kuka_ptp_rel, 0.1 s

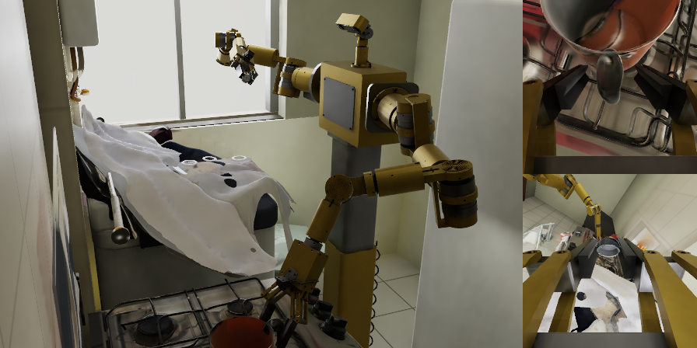R joints 16 31 19 -115 111 40 -35, 359 -67 537, 23 94 -24, 81 -5 58, 27. L joints 11 4 3 -97 -60 56 -54, 569 730 88, 50 15 -85, 29 -96 -1, 63. Camera 936 1678 854, -32 -88 -34, -94 34 0

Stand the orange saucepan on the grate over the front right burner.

R: GRIP(0.0)
L: GRIP(60.5)
